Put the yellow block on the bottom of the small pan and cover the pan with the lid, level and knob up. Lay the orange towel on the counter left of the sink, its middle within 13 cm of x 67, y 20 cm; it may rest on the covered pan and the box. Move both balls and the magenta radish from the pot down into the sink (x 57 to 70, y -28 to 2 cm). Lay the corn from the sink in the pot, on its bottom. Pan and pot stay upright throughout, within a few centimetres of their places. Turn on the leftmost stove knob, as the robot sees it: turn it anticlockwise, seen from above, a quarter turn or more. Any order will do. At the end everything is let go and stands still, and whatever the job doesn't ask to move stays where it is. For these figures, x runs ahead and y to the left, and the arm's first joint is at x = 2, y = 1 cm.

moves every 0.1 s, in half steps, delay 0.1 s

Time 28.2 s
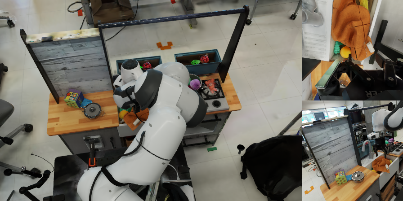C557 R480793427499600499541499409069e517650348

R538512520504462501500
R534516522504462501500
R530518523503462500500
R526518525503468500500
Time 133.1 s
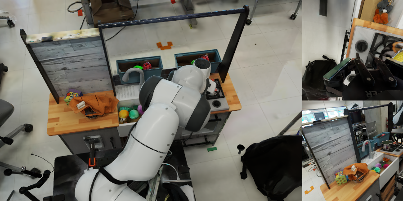C557 R558796438502600506463495593031e519658351

R486530507505500507500
R487524510505500507500
R488518511505500507500
R490512512505500507500
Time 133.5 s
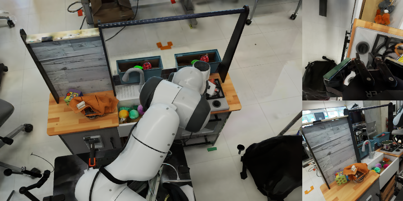C557 R558799437502600506464495593031e519659351

R490510512505500507500
R488508514505500507500
R488508514505500507500
R490508512503500505500
R494508510
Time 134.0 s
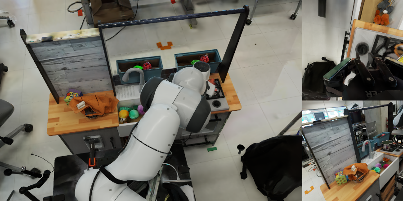C557 R556799438500600507465493593031e520660351

R498506509
R500502506
hold
hold
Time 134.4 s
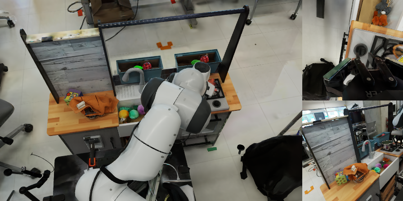C557 R556800439499600508464492593031e520661351

hold
hold
hold
R500514503500500500491
R502526504500500500491
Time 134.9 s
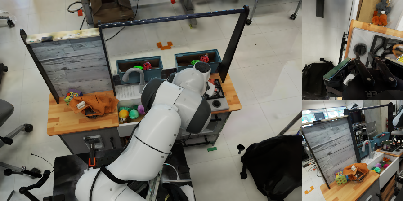C557 R556800439499600508464492593029e520662351

R502532507500500500493
R503534508
R503530508
R502524507
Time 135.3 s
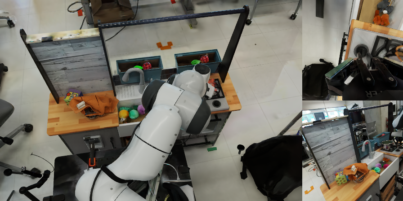C557 R557804439498600508464492593021e521665351

R502522507
R500520506
R500520506
R500516506
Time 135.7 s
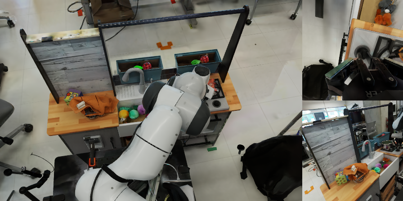C557 R557807439498600508464492593021e521668352

R500510506
R500504506
R500502506
R500502506
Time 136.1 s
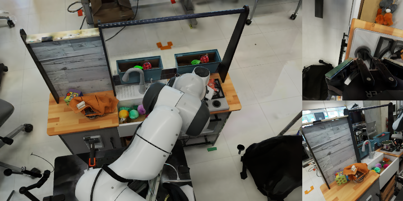C557 R557808439498600508464492593021e521669352

R500502506
R500502506
R500502506501498498478
R500502506501498498478
R499502507501500498480
R499502507501500498482
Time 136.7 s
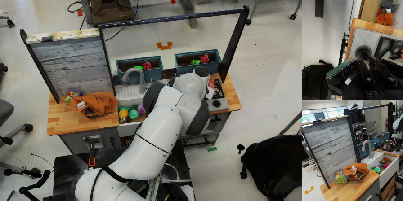C557 R557808439498600507464492593018e521669352

R499502507501500498482
R499502507501500498482
R499502507
R499502507
R499502507
R499502507
R499502507502456494490
R499502507502412491490
R499502507503378490490
R498502506503364490490
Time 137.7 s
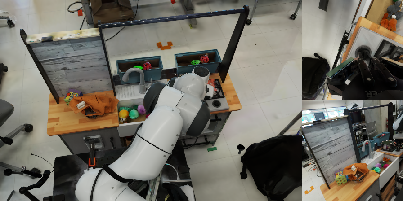C557 R557808440499600508427494568013e524669350

R498504506503358490490
R501506498502354489490
R501506498500352487491
R501506498500352487491
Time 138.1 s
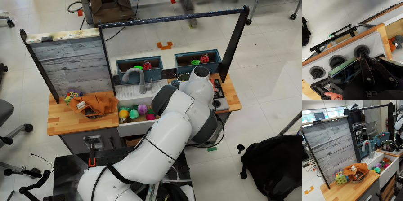C557 R556808440499600509400499500008e529671347

R503506500500352487491
R503506500499350486491
R503506500499396489491
R503506500500440494491
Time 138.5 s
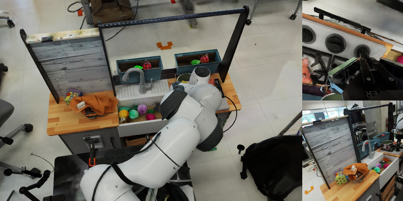C557 R557808440498600509419504441008e533672344

R502506501498472496491
R502506501497486497491
R502506501497492497491
R502506501497494497491
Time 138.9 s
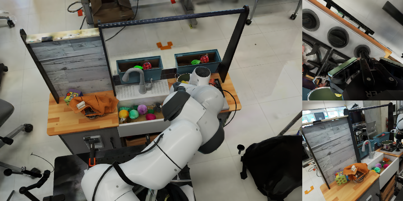C557 R557808440498600509426505433008e534673343

R502506501
R502506501
R502506501
R503500500498498499517
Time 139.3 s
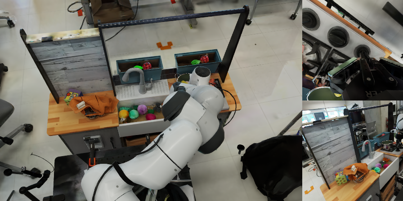C557 R557808440498600509426505433008e534673343

R501492498498498499517
R500470494498498499517
R498446487497498497508
R495416469497498497517
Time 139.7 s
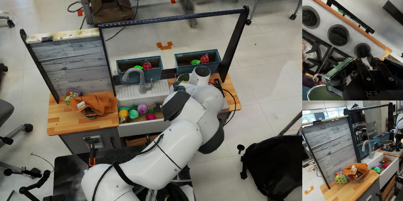C557 R556806442497599511426505433026e534670342

R489390448495498496517
R479376424493498496540
R472372404493498496531
R467380395491500495540
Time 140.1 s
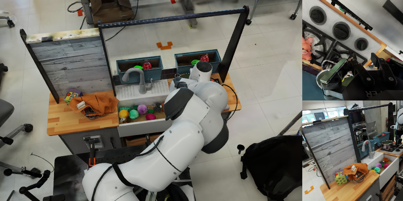C557 R554791439497599512427506431059e535659338

R465390393491502495534
R472422410491502495525
R479450429494502495515
R486472446495504496506
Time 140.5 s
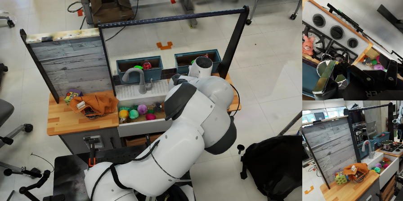C557 R552781432497599510428505431089e535649333

R490484460495504496500
R493486465497504497500
R496484470497504497500
R499484473495504496500
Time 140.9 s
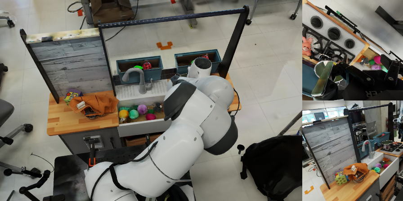C557 R551780429497599510427505432088e534645331

R497488479
R496494486
R497500492
R500504497
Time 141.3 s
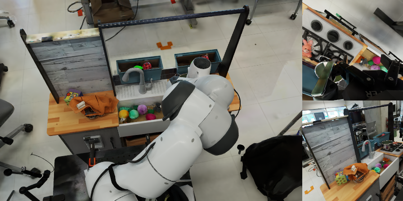C557 R550779426499600509427505432088e533642330

R503506500
R506504502
R505504504
R505504504
R505504504
R505504504
R503504505
R502504504
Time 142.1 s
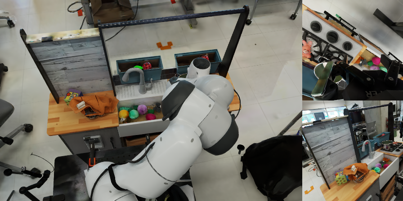C557 R550779426499600508427505432088e533642330

R500504506
R499504504
R499504504
R497504503
R497504503
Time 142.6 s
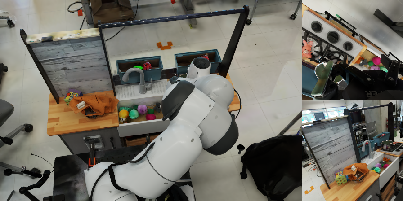C557 R550779426499600508427505432088e533642330

hold
hold
hold
hold
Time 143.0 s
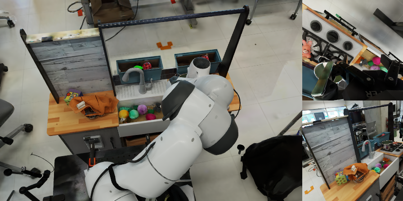C557 R550779427499600508427505432088e533643331

hold
hold
hold
hold
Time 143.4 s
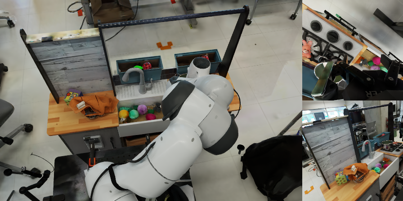C557 R550779427499600508427505432088e533643331

hold
hold
hold
hold
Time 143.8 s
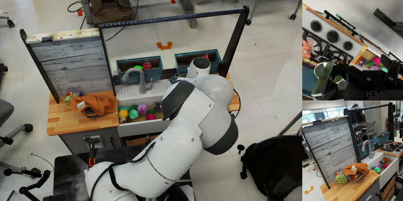C557 R550779427499600508427505432088e533643331

hold
hold
hold
hold
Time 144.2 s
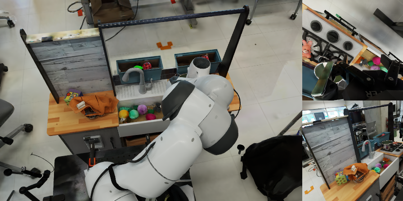C557 R550779427499600508427505432088e533643331

done
